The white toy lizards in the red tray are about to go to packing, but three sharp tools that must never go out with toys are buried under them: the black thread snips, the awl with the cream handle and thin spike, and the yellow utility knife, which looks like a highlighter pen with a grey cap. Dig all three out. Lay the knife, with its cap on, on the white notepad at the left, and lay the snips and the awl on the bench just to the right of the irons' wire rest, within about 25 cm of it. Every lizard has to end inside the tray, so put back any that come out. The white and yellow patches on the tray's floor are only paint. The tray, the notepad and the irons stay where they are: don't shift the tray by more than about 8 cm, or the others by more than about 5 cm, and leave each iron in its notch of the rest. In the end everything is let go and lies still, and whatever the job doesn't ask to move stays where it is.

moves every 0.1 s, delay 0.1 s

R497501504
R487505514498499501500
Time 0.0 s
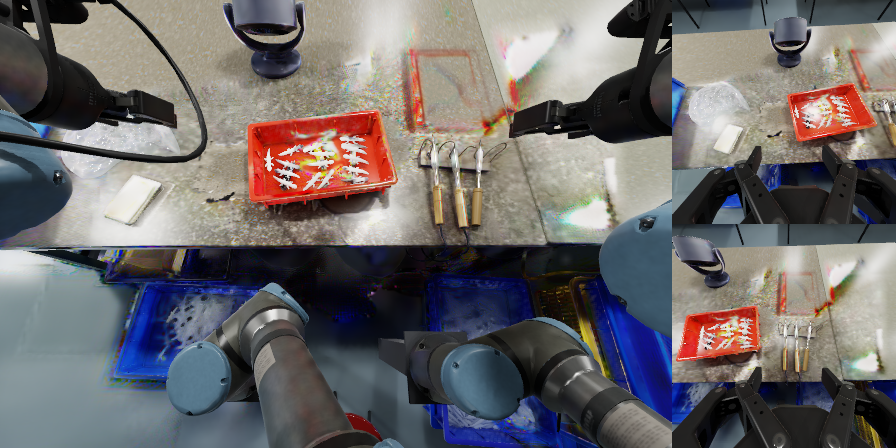C569 R579588322500587549600501497088 L425586328502587550600501495088

R472512529495498501500
R456521543491496502500
R441530553489495502500
R427541559488495502500
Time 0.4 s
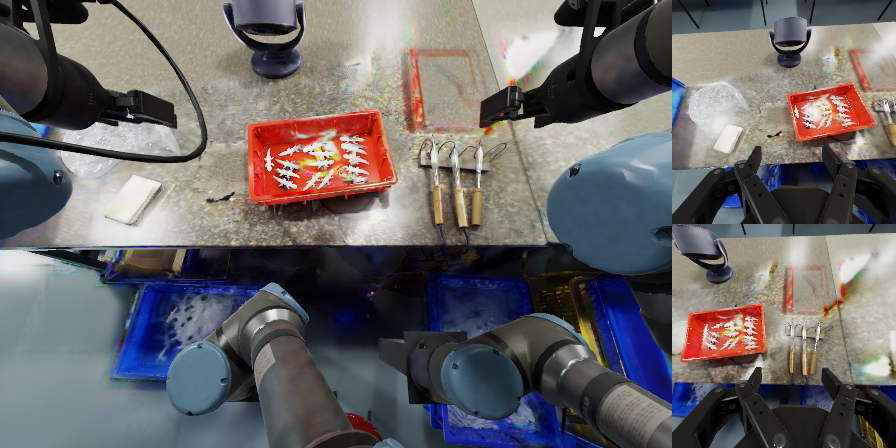C569 R568593333497591542600503500088 L425586328502587550600501495088

R415551560487495501500
R406562556486495500500
R400572549485495499500
R398581539485495498500
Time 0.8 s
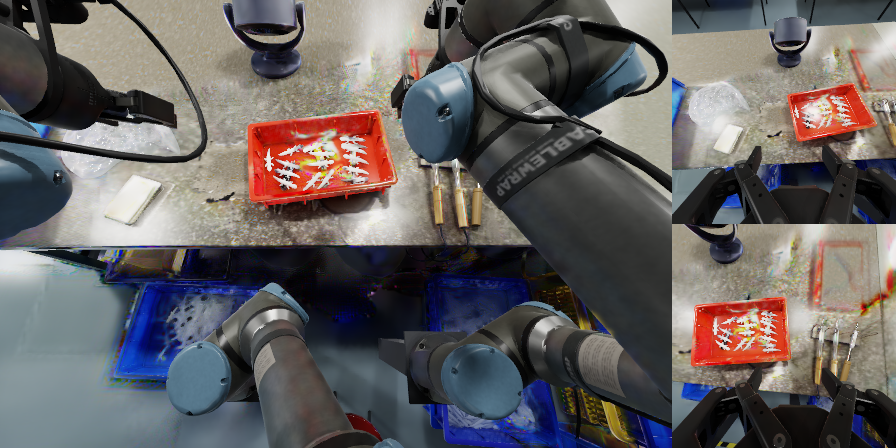C569 R538613354494596526600504506088 L425586328502587550600501495088

R401585529486495497500
R408586518487496497500
R419581509489497496500
R433571502490498497500
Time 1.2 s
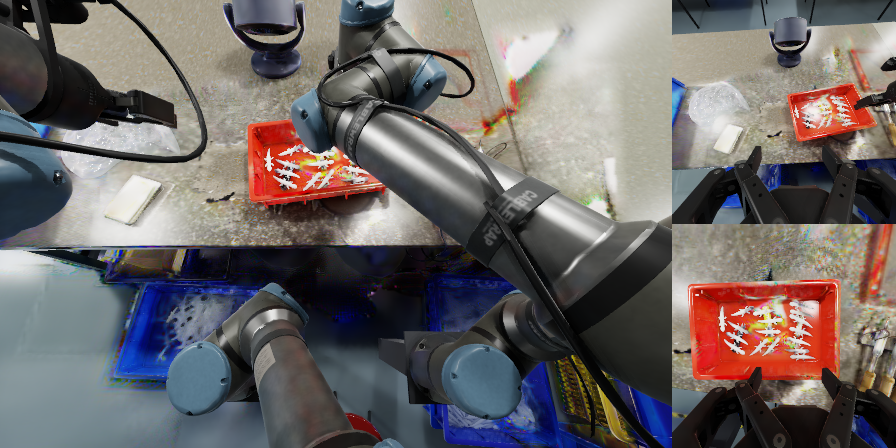C569 R503643363497600509599502511088 L425586328502587550600501495088

R450556499493498497500
R469536498496499498500
R486516499
R496503500
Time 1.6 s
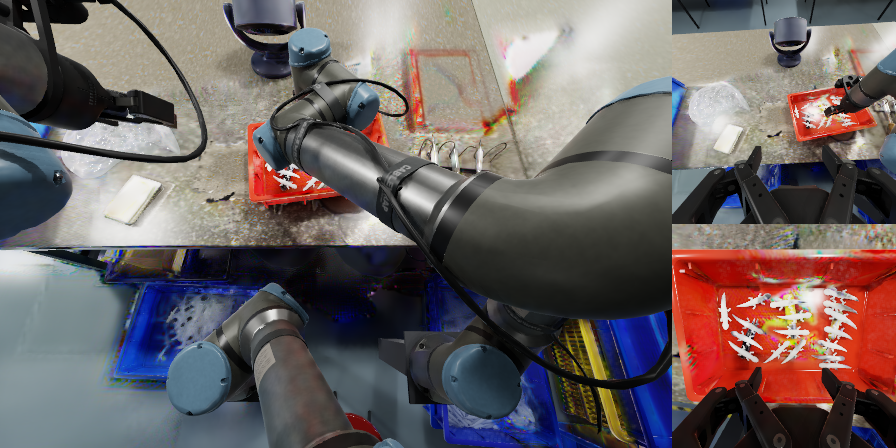C569 R487662363500600500599500513088 L425586328502587550600501495088

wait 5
R498501500500498500500
R493504500500492500500
R486508500500484500500
R479512500500477500500
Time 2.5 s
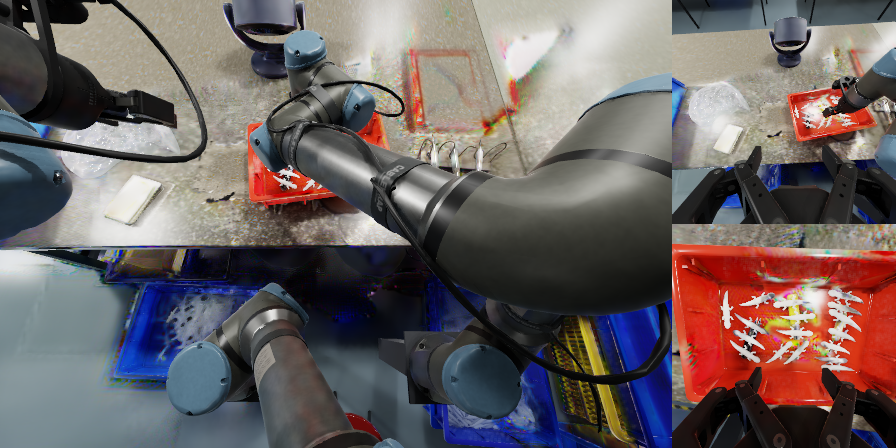C569 R485663363500600500598500518088 L425586328502587550600501495088

R475515500500472500500
R471517500500467500500
R469519499500464500500
R468519498500464500500
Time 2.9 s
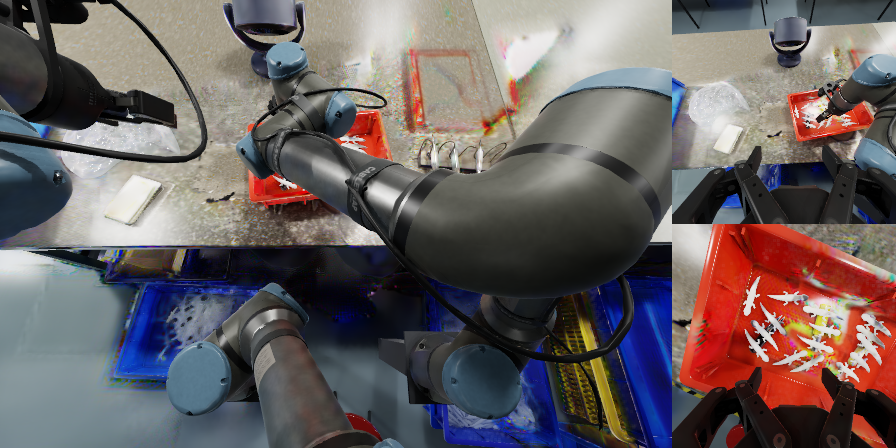C569 R476668363500600500585500552088 L425586328502587550600501495088

R469519496500465500500
R471518496500468500500
R475516496499472500500
R481513497499479500500
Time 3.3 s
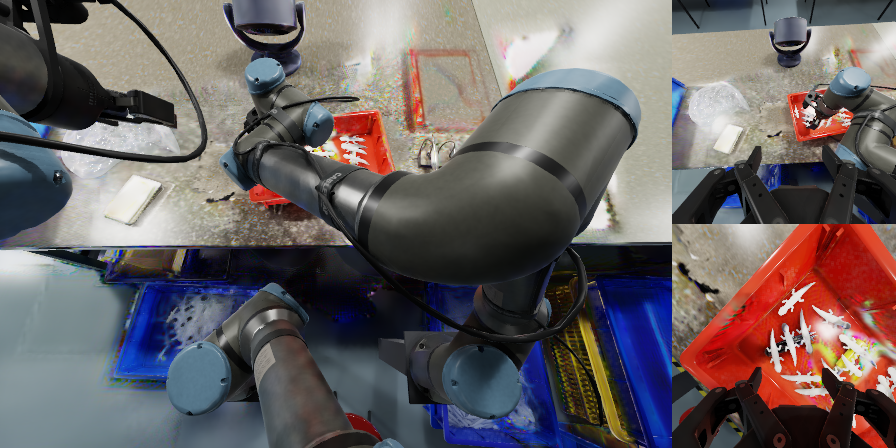C569 R465675362500600500556500583088 L425586328502587550600501495088

R488508498500486500500
R495504499500494500500
hold
hold
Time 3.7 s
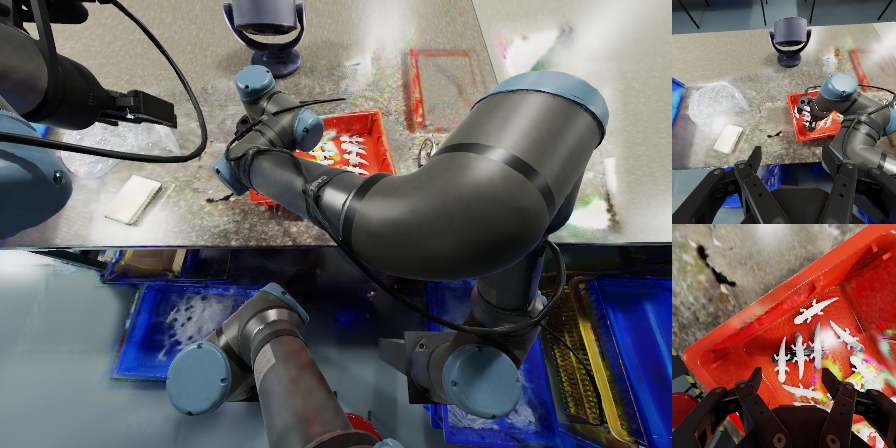C569 R461677361500600500542500591088 L425586328502587550600501495088

hold
hold
R497503500500495500487
R494506501500490500487
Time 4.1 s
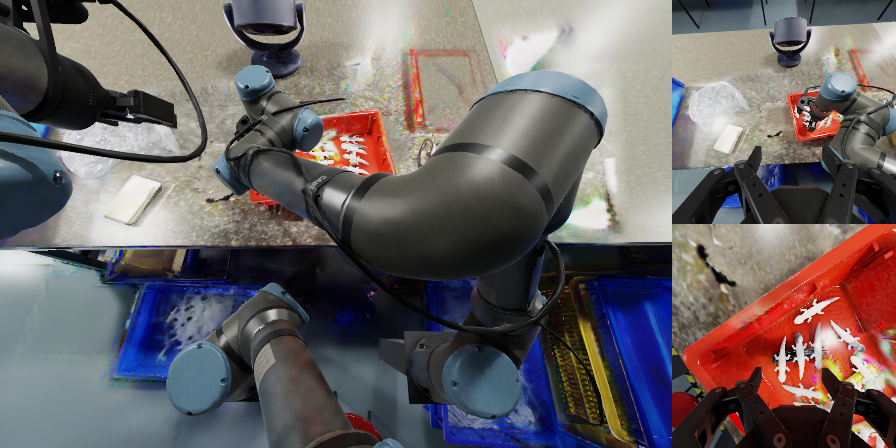C569 R461677361500600500542500591088 L425586328502587550600501495088

R492510502500487500474
R492512502500488500486
R493511501500491500487
R495511500500495500500
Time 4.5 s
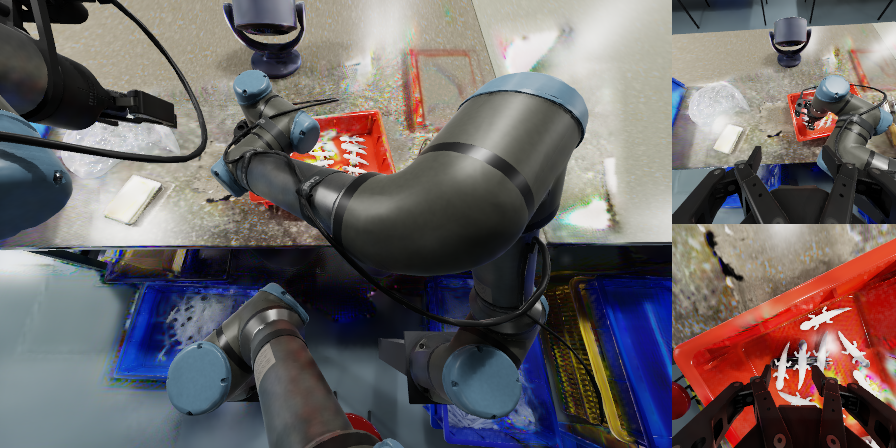C569 R459681362500600500529500596063 L425586328502587550600501495088

R498510500
R499509500
R500508499
R500505499500500500460
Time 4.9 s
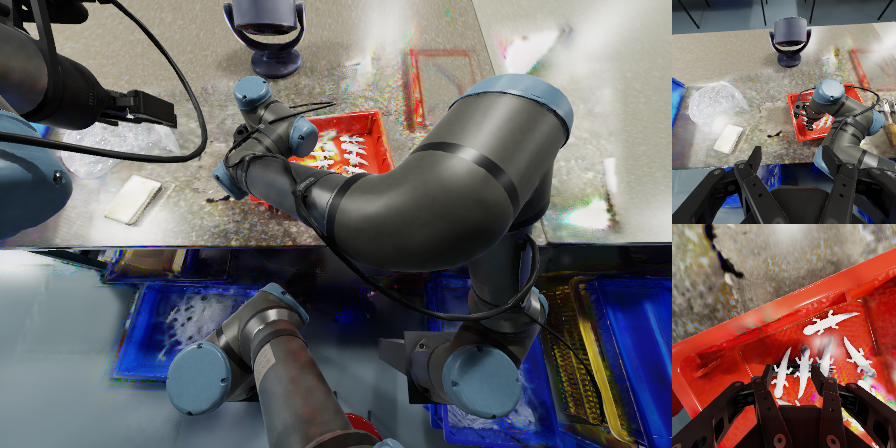C569 R458684362500600500526500596062 L425586328502587550600501495088

R500503499500500500460
R500501499500500500460
R500501499500500500460
R500501499500500500467
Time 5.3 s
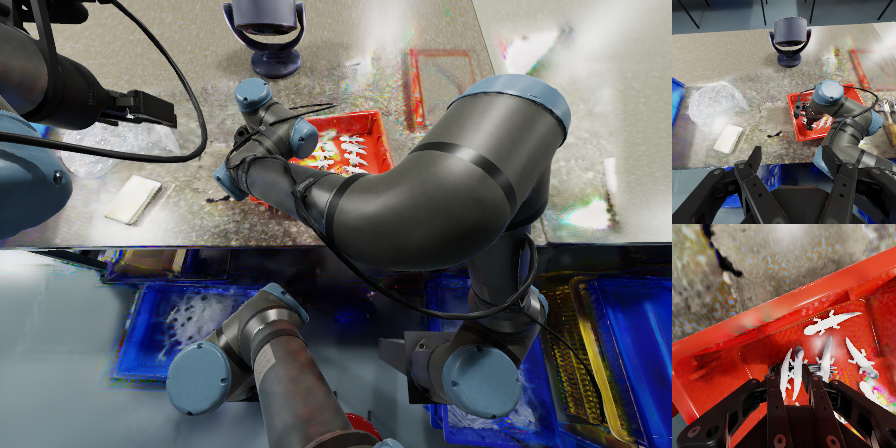C569 R458685362500600500526500596030 L425586328502587550600501495088

R500501499500500500475
R501501499500500500475
R501501499500500500475
R501495499
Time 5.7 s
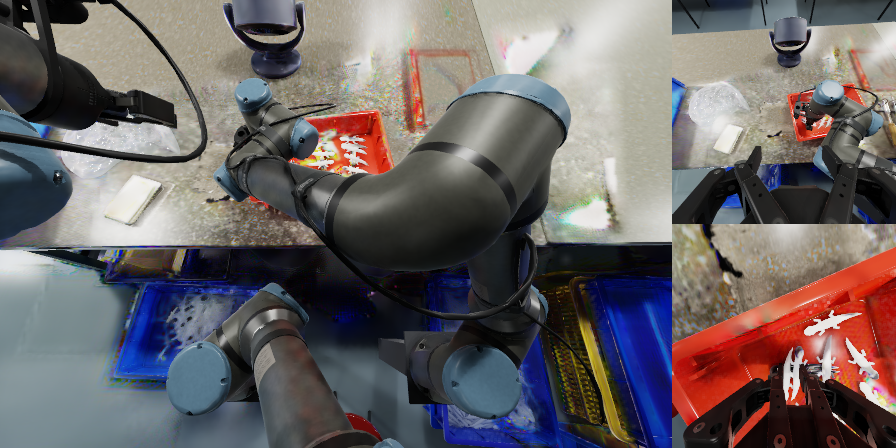C569 R457685362500600500526500596025 L425586328502587550600501495088

R501489499
R500483499
R499480501
R499480500
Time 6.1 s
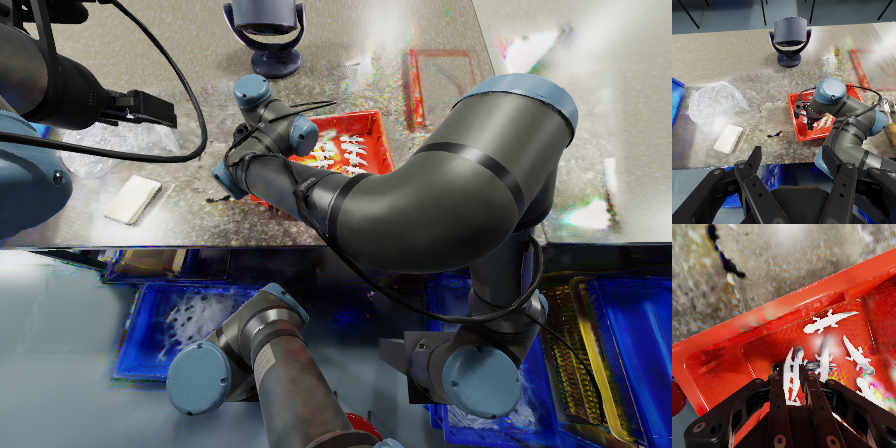C569 R458682362500600500526500596025 L425586328502587550600501495088

R499482500
R499488500500500500478
R499494501500500500484
R499498500
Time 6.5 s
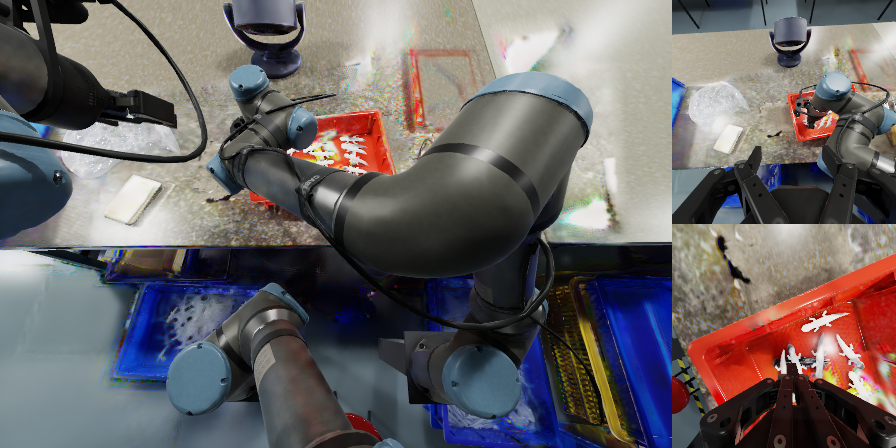C569 R458677362500600499526500596001 L425586328502587550600501495088

hold
hold
R502501500501491500517
R504503499503483500517
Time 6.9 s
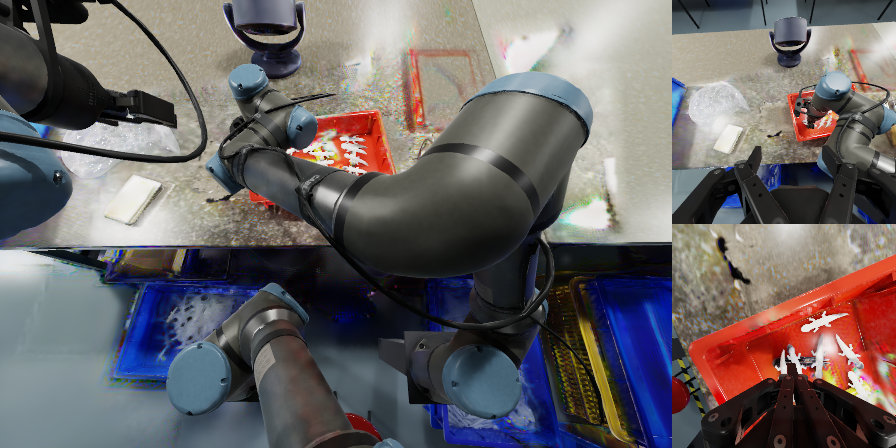C569 R458677362500600500526500597000 L425586328502587550600501495088

R505504499503477500534
R505503498503478501522
R505505499502480500529
R505507499503482500519
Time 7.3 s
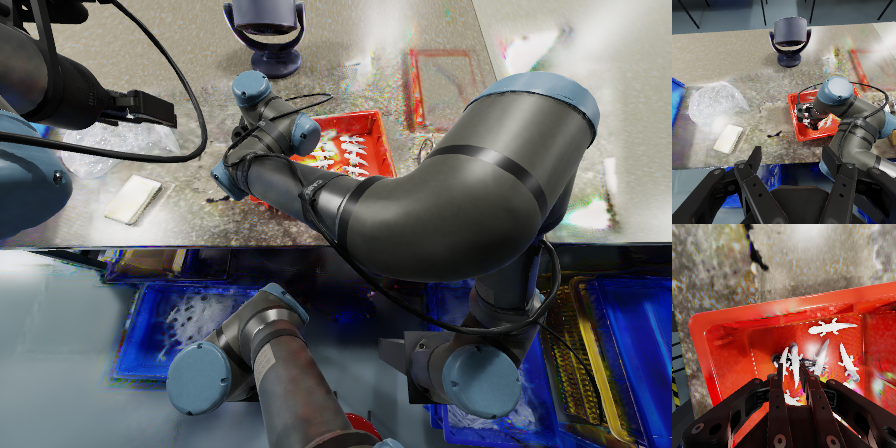C569 R459679361500600503500497600031 L425586328502587550600501495088

R504508500503484500524
R504509499502484500514
R502509499501489500512
R501510500501495500500
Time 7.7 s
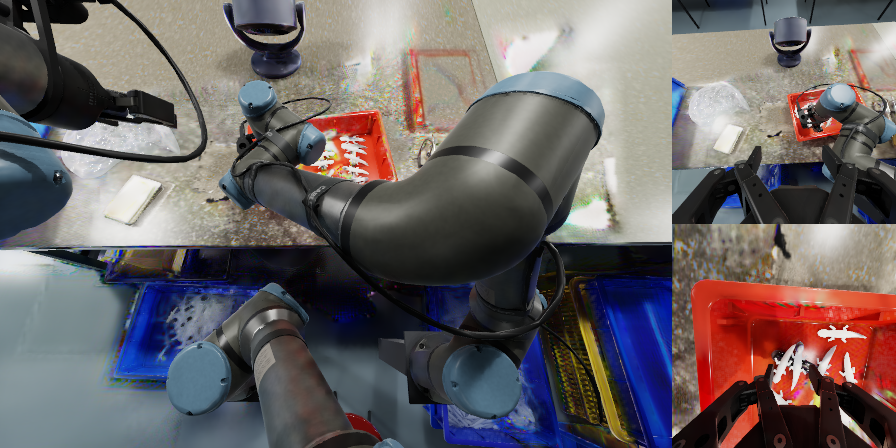C569 R461682361499600505480494598057 L425586328502587550600501495088

R500510500
R500508499
R500506499
R501505499
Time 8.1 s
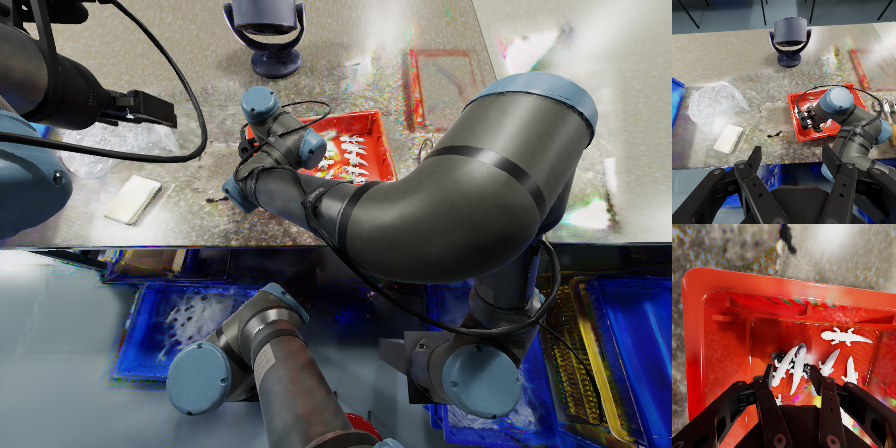C569 R461685361498600506478494597058 L425586328502587550600501495088

R501503500
R501502500500500500460
R500501500500500500460
R500501500500500500460
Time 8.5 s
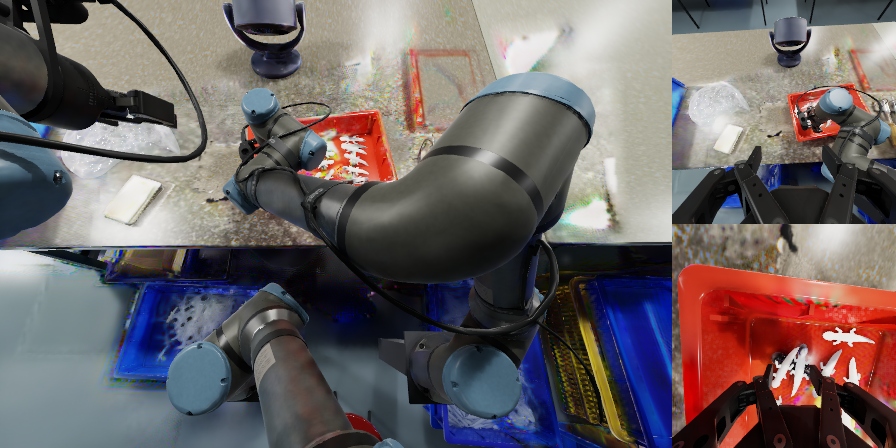C569 R461685361498600506478494597051 L425586328502587550600501495088

R501501500499500500460
R501501500499500500470
R501501500499500500471
R500495500499500499471
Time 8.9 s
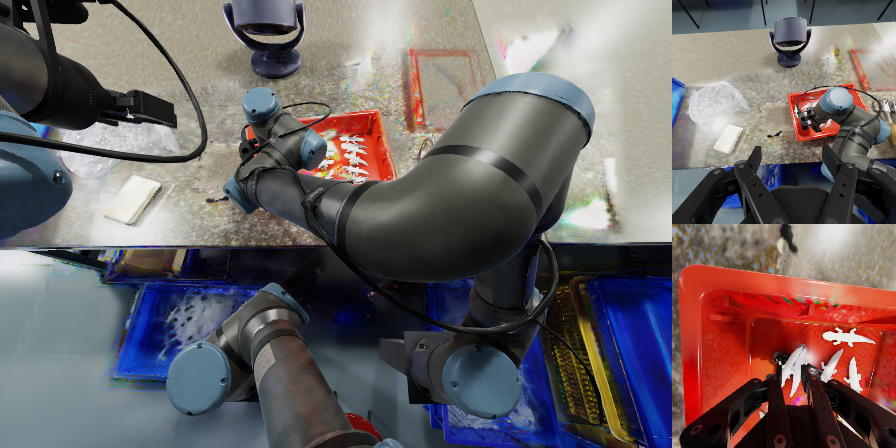C569 R461685361498600506478494597030 L425586328502587550600501495088

R500489500498500499490
R500484500497500499490
R500481500497500500473
R500480501497500500479
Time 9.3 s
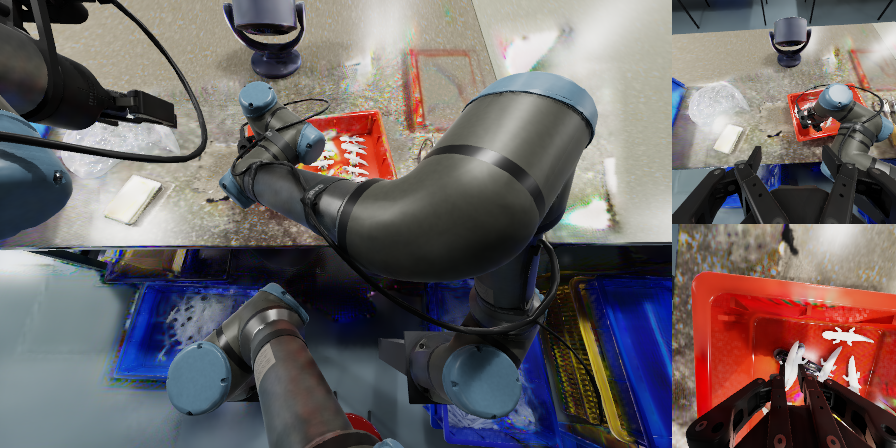C569 R461682361500600503478498597019 L425586328502587550600501495088

R499482501497500500484
R499488501
R499493501
R500497501
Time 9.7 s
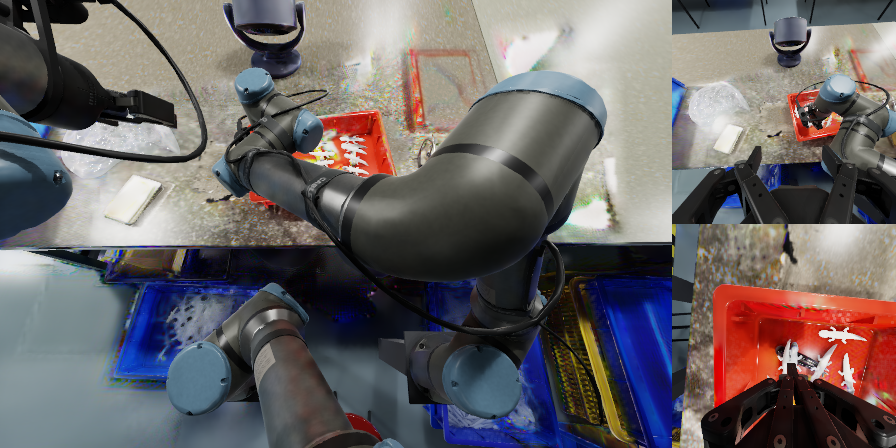C569 R461678361500600499478501597000 L425586328502587550600501495088

R500497501
R500497501
R500497501
R500498501
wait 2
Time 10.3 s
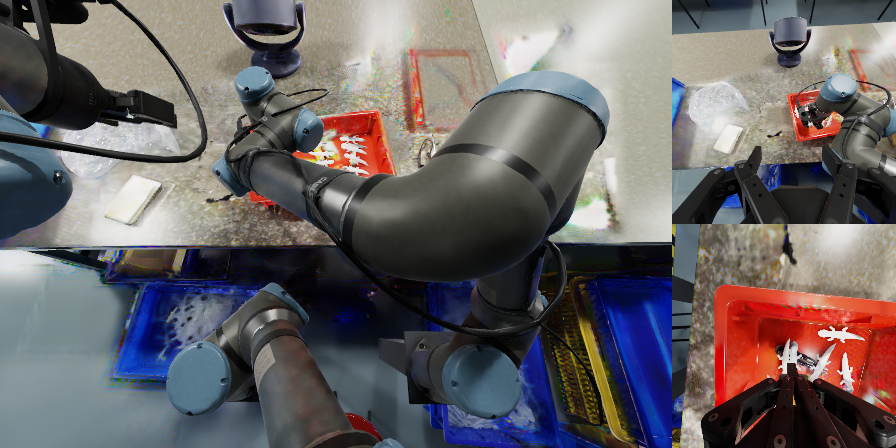C569 R461677361500600499478501597000 L425586328502587550600501495088

hold
R499501506
R497503511
R496506516
R497508515
R498507513
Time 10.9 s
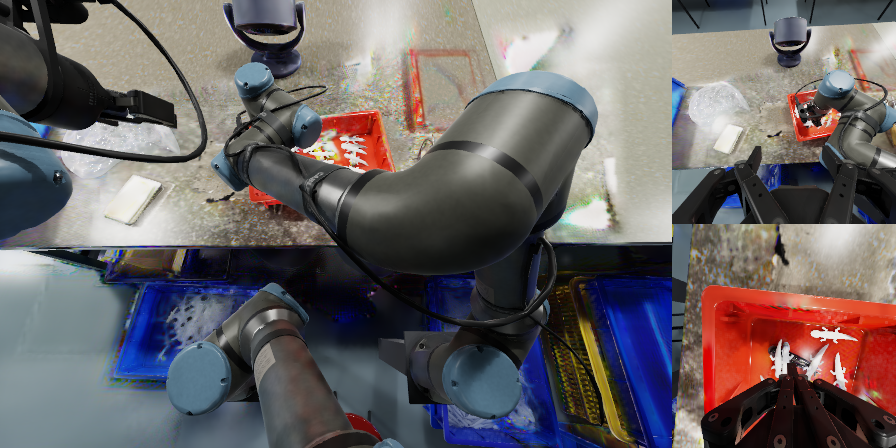C569 R460678365500600500478500597000 L425586328502587550600501495088

R498509510
R499512508
R499516505
R500517502
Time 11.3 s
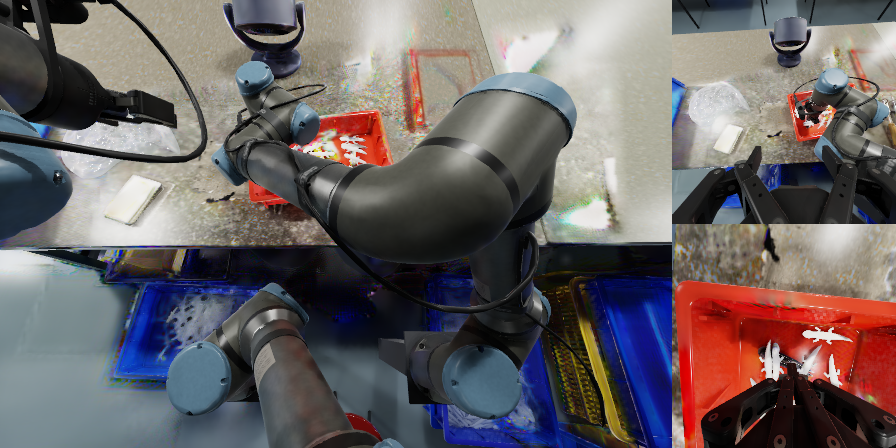C569 R459680369500600500478500597000 L425586328502587550600501495088

R500515500
R501512499
R503507494
R506505488
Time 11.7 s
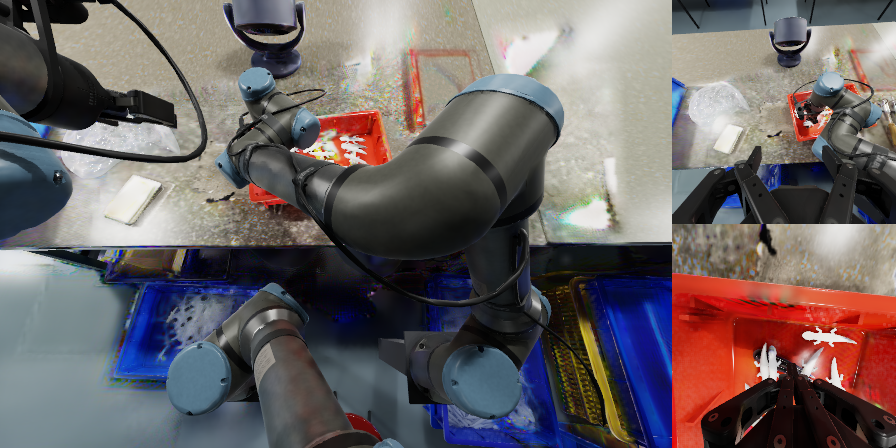C569 R459684369500600500478500597000 L425586328502587550600501495088

R508503484
R506501484
R506502485
R507502484
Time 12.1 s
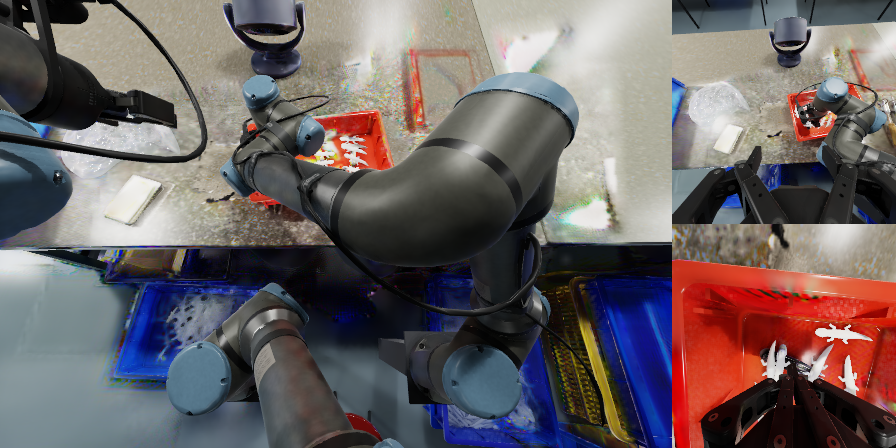C569 R462685365500600499478501597000 L425586328502587550600501495088

R505501489
R505501488
R505502488
R505502488
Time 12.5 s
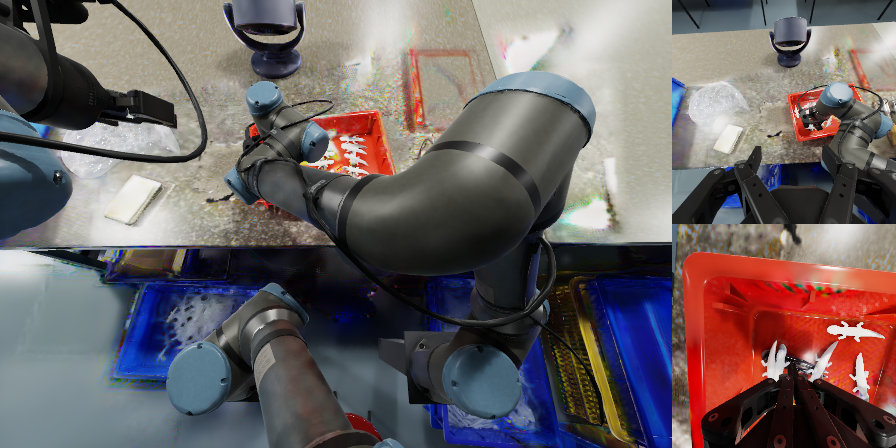C569 R464685360500600499478501597000 L425586328502587550600501495088

R502496495
R499489501
R498485503
R498488503
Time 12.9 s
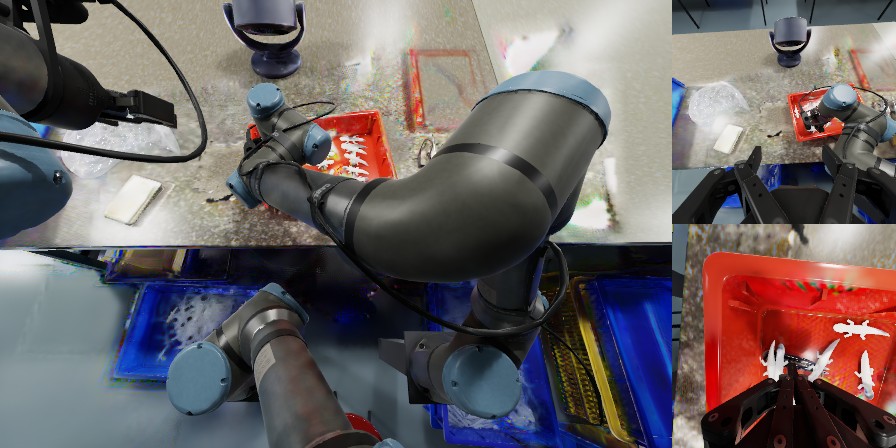C569 R465684358500600499478501597000 L425586328502587550600501495088

R495491504
R492492505
R489490507
R489492506
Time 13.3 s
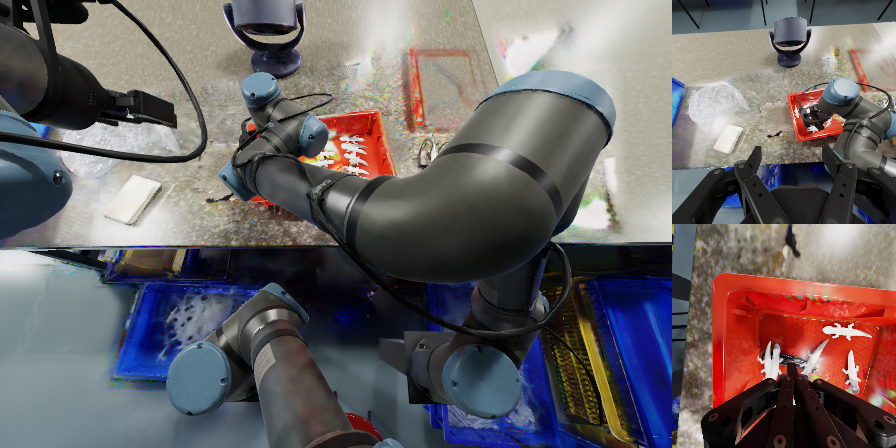C569 R463680360500600500478500597000 L425586328502587550600501495088

R489492507
R491495505
R496499502500523500514
R499502499500546500508
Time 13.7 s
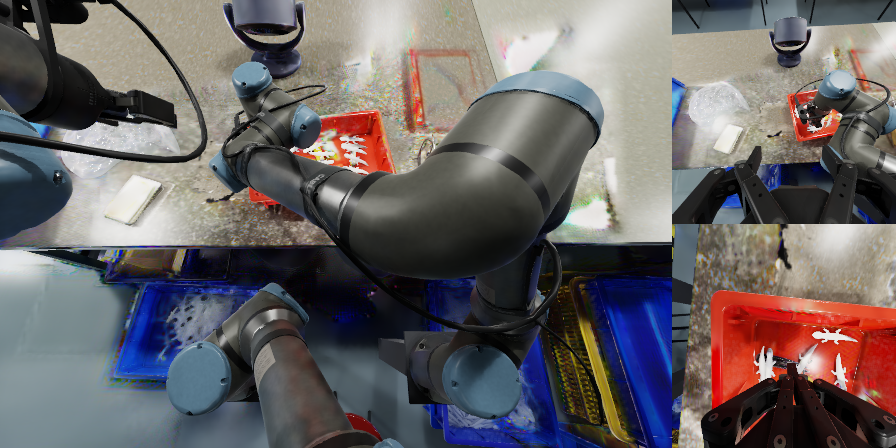C569 R460676363500600500480500598000 L425586328502587550600501495088

R499503499500563500516
R500502499500563499506
R500502500499563499515
R500502499499564500510
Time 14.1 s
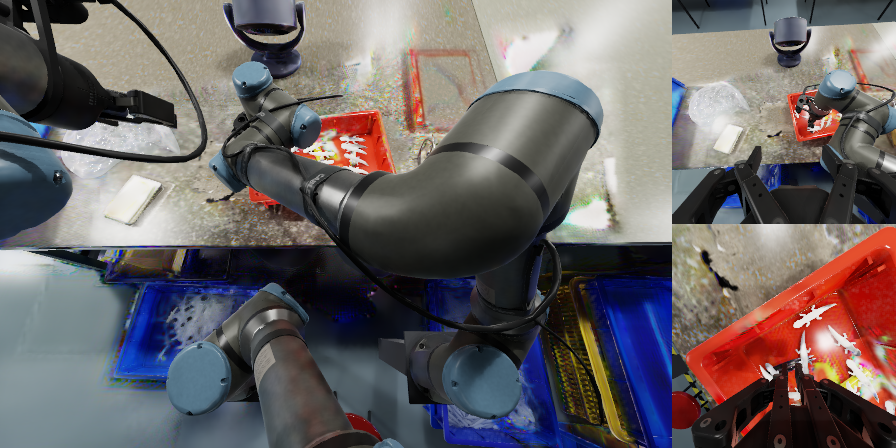C569 R459676363500600500541500591014 L425586328502587550600501495088

R500502500500563500515
R501502499500563500509
R501501500500563500516
R500501499500563500510
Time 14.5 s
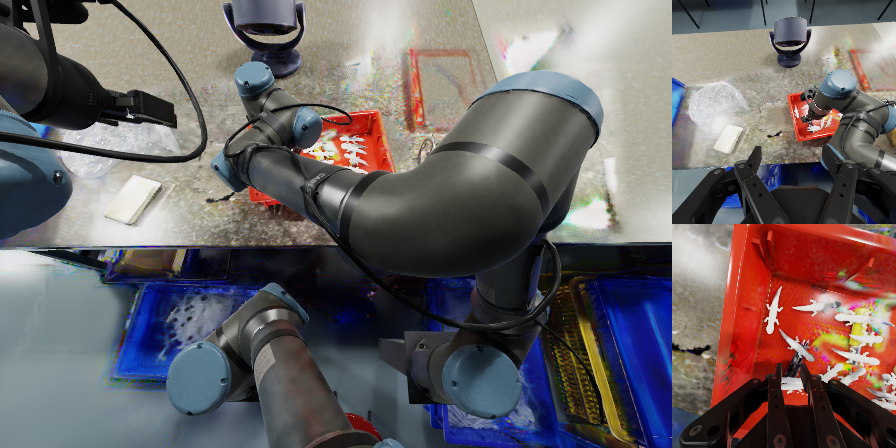C569 R459676363500600500594500534031 L425586328502587550600501495088

R500501500500541500508
R500500499500518500500
hold
hold
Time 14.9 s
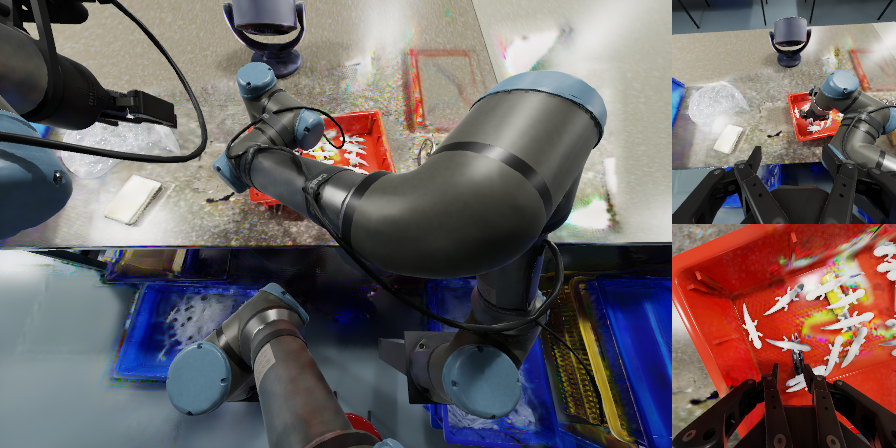C569 R459676363500600500598500480040 L425586328502587550600501495088

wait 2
R503506498500496500500
R506511497500493500500
R508514496500490500500
R509514496499490500500
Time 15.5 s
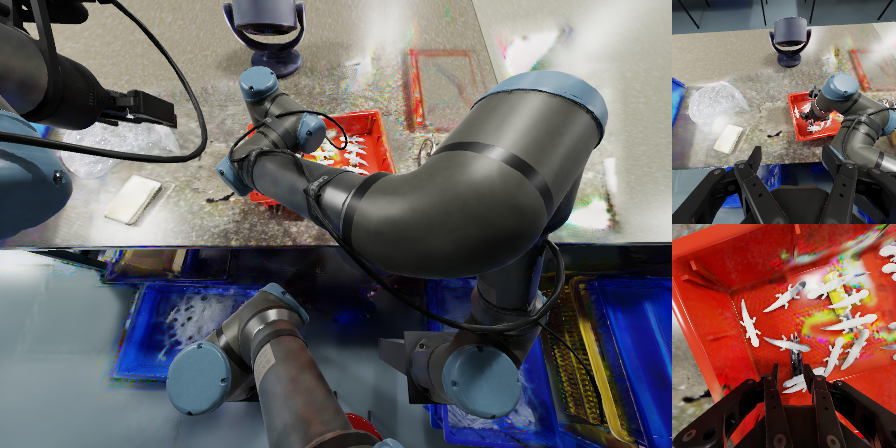C569 R460679362500600501599500485040 L425586328502587550600501495088

R507511497499492500500
R506512498500494500500
R505515498500496499500
R504517499500497499500
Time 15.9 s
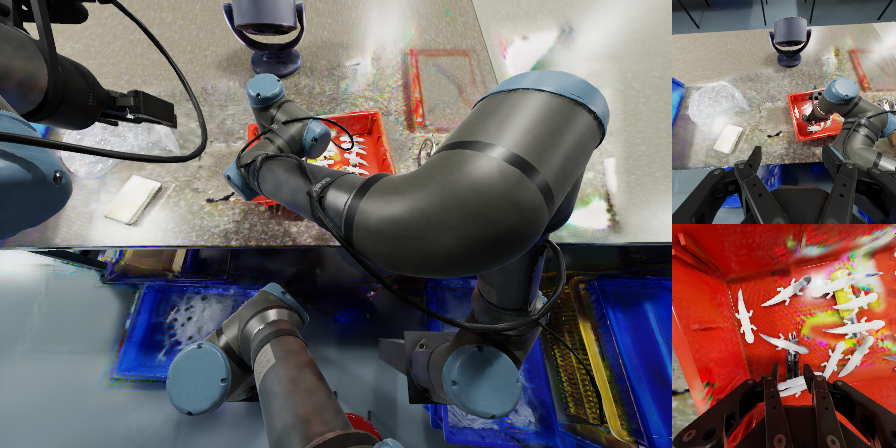C569 R463682361499600500600501495040 L425586328502587550600501495088

R502516500
R501513500
R501510500
R501506500
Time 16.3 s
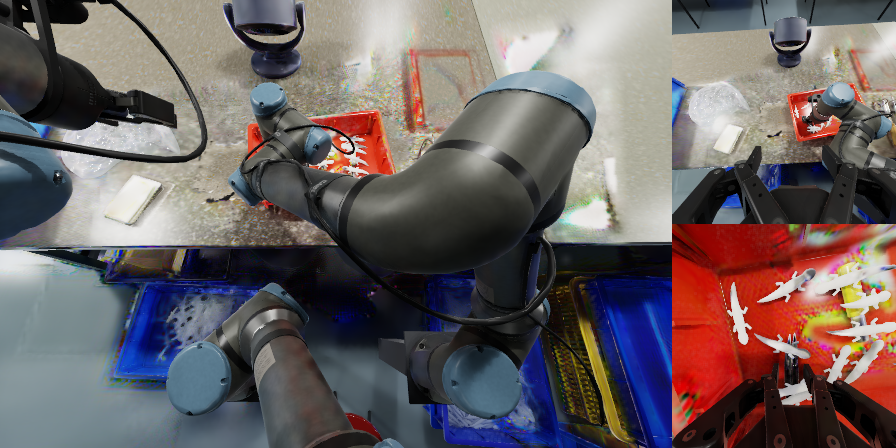C569 R463687361500600500600500497040 L425586328502587550600501495088

R501504500
R501503500500500500494
R501503500500500500494
R501502500500500500460
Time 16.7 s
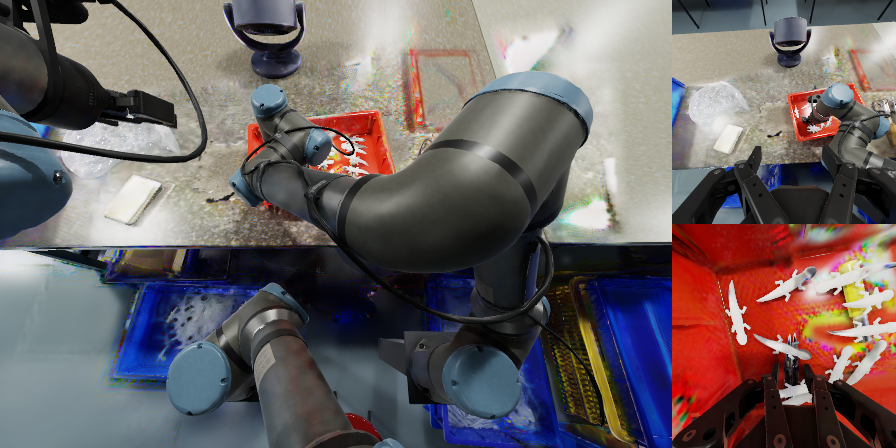C569 R463687361500600500600500497038 L425586328502587550600501495088

R501501500500500500466
R501501500500500500466
R500501500500500500478
R500501500500500500479
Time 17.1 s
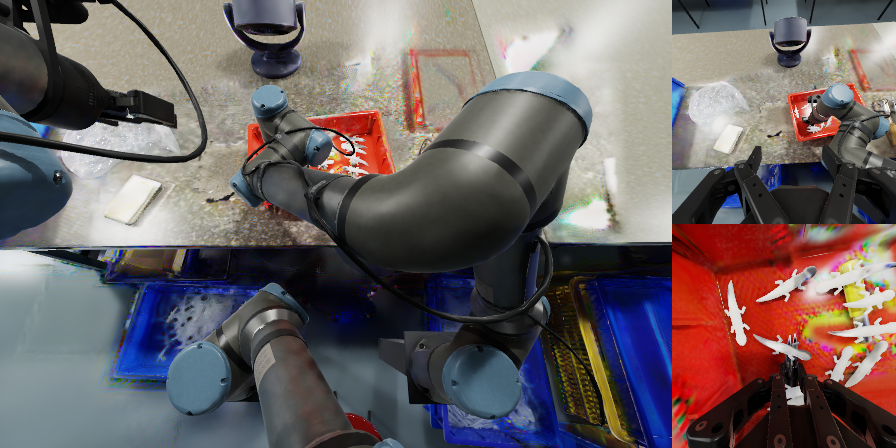C569 R463688361500600500600500497022 L425586328502587550600501495088

R500501500500500500479
R499498500497501507490
R497495501495501515490
R496492501493501521490
R495489501494501521490
R495490501494501519490
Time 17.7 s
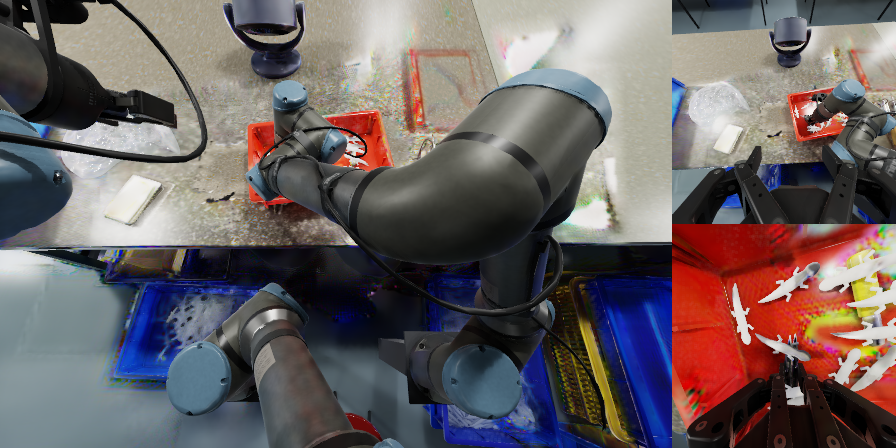C569 R462687361482598494598518495022 L425586328502587550600501495088

R495492501494502517490
R495493501493502515490
R496496501492503514490
R496496501492502514490
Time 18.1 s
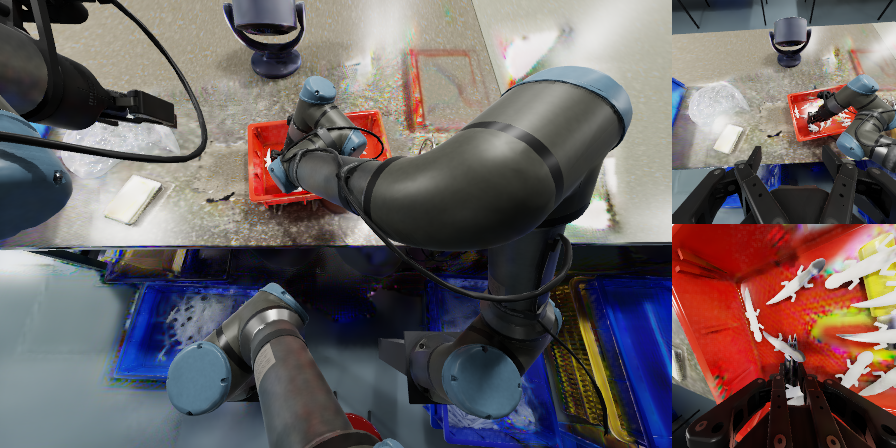C569 R461684361462591487592537490022 L425586328502587550600501495088

R495495502493502515490
R496493498488503512490
R496492495483503510490
R495491493479503507490
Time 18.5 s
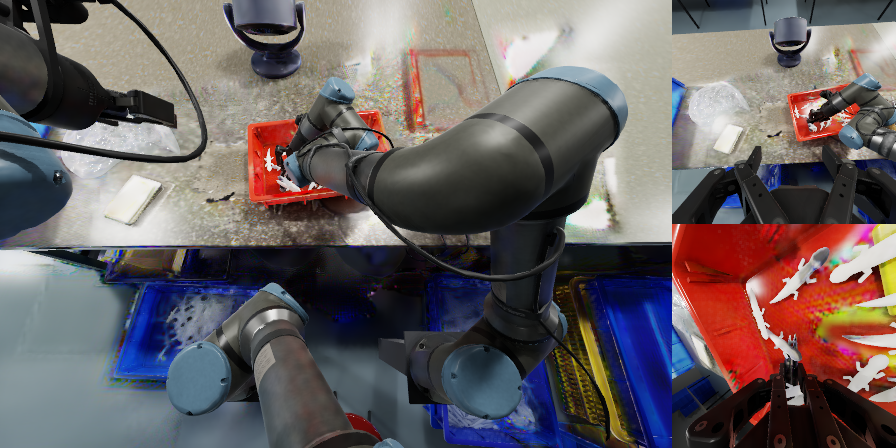C569 R459682361447582478585550482022 L425586328502587550600501495088

R494491494479503508490
R496491494480501503490
R498491494481498498490
R498490494483495495490
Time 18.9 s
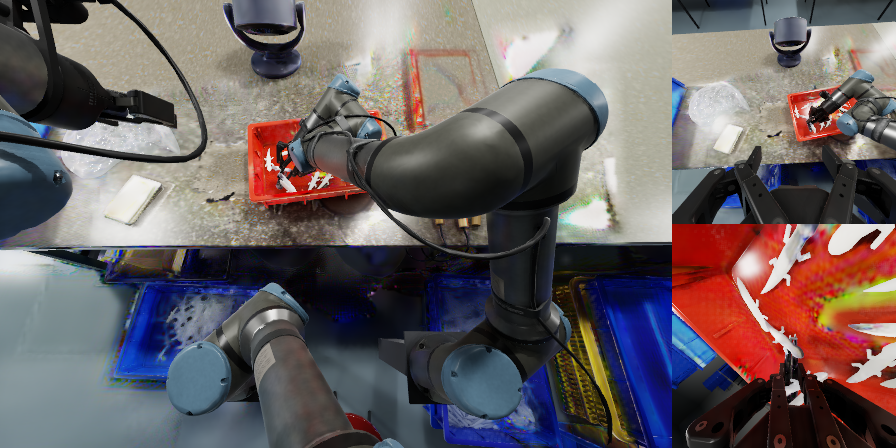C569 R458679358441570459581549466022 L425586328502587550600501495088

R498490494483495495490
R498488497489497497490
R499485499495499499490
R499484500
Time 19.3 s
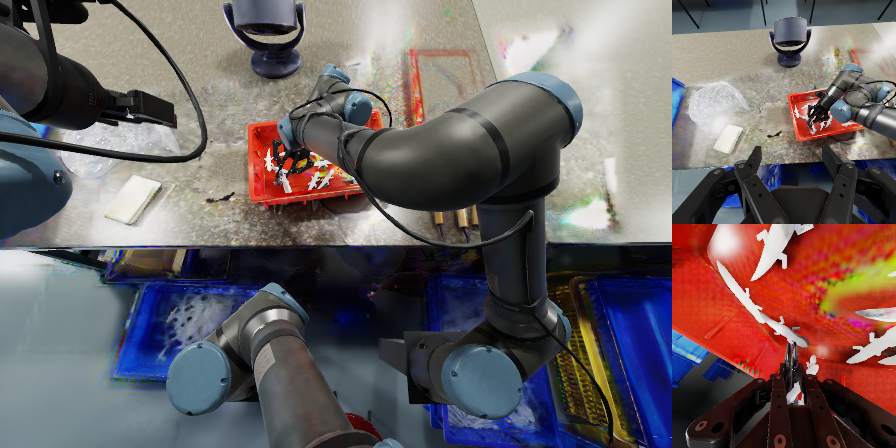C569 R457676356447564444585537463022 L425586328502587550600501495088

R499481502506498497490
R500482504510496493490
R499485504510496494490
R499486504510497494490
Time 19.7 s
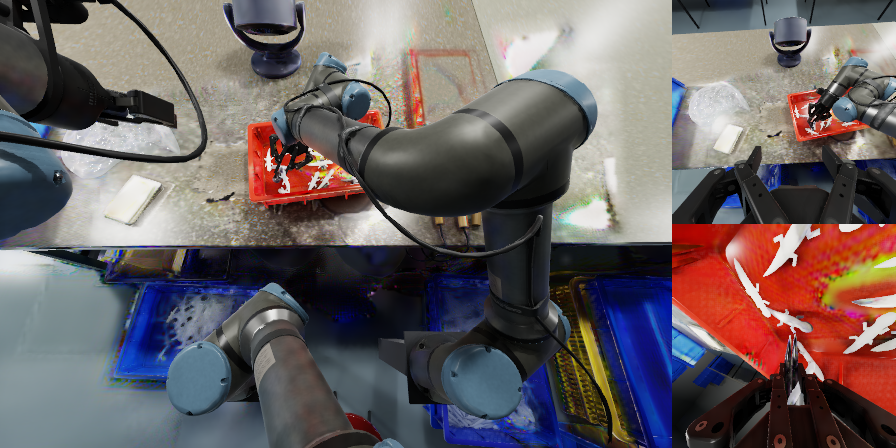C569 R458671357452570447588536468022 L425586328502587550600501495088

R499485503511496493490
R499486503510496493490
R500486503510496494490
R500485504511496494490
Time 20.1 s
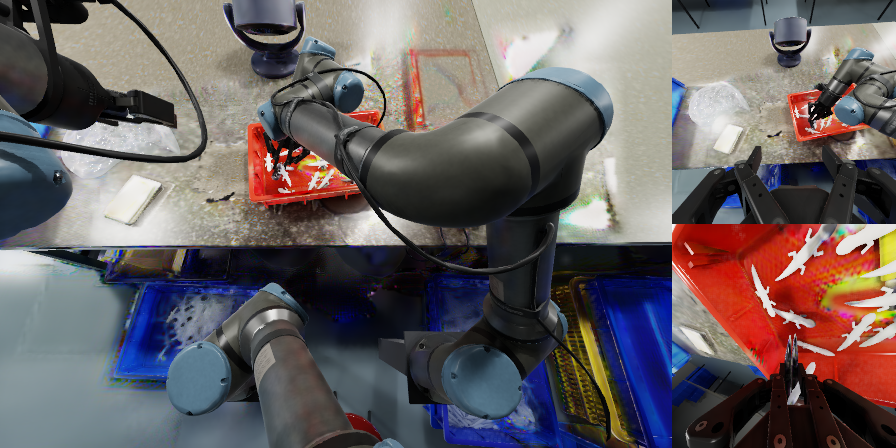C569 R458667358461580454592531476022 L425586328502587550600501495088

R499485503510496494490
R499486503510496494490
R499484504511496493490
R499485503510496494490
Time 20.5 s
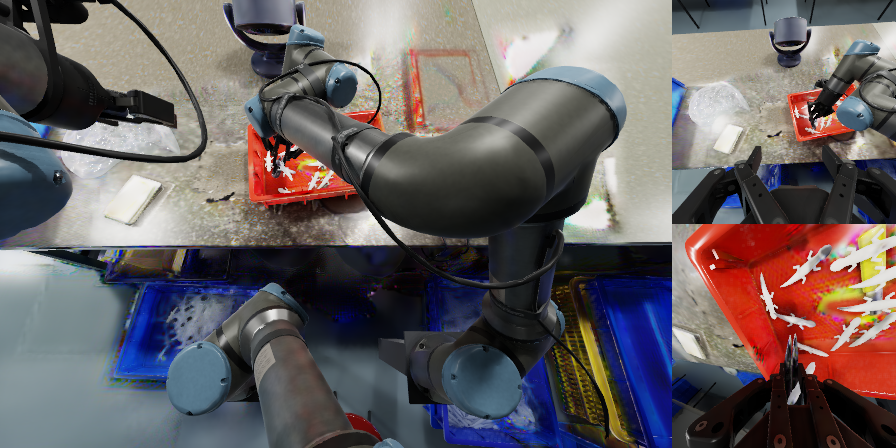C569 R458663360470588463595526484022 L425586328502587550600501495088

R499492501505498497490
R498496500
R498496500
R498497499
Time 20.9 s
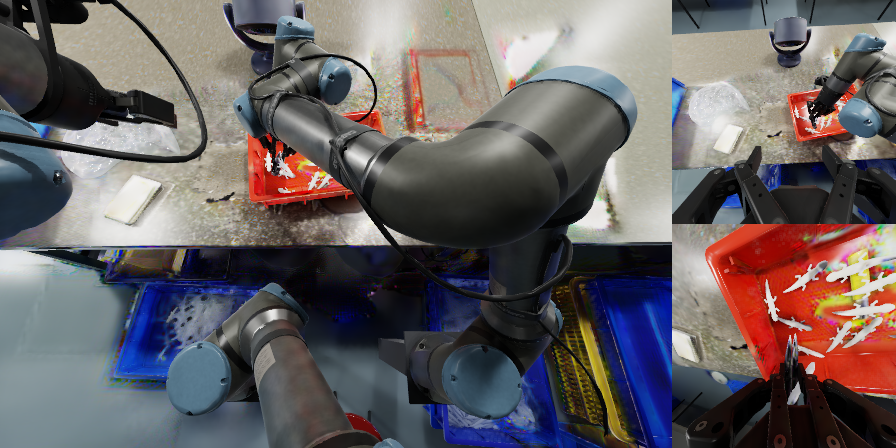C569 R458661360474591468597523488022 L425586328502587550600501495088

R498497499
R499498500
hold
hold
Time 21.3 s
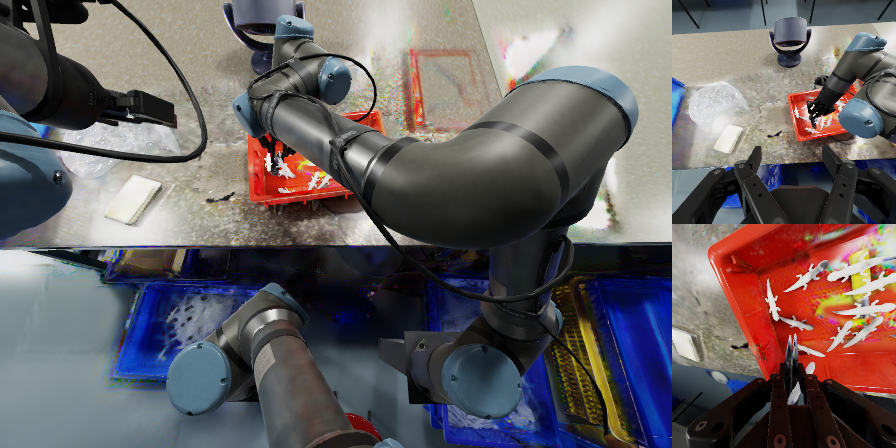C569 R458660360474591468596523488022 L425586328502587550600501495088

hold
hold
R500505502504501501490
R500511503507501502490
R500517504510501502490
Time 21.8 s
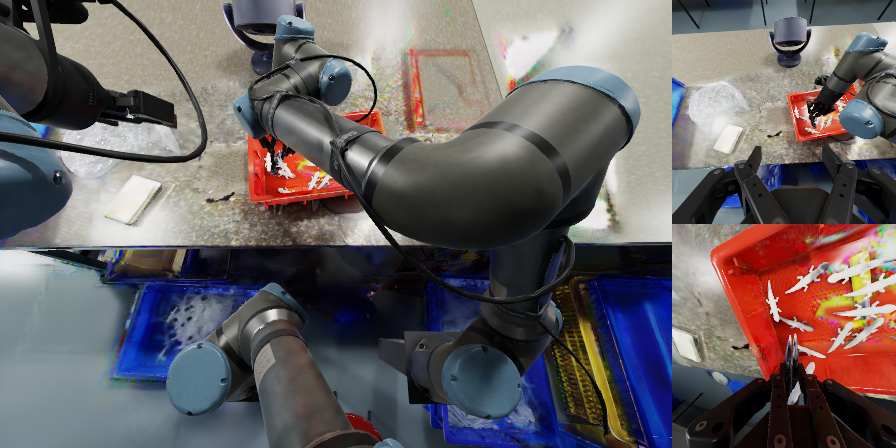C569 R458661361473592470596525488022 L425586328502587550600501495088

R500513502507500502490
R500513502508500502490
R500514503508500502490
R500518504510501502490
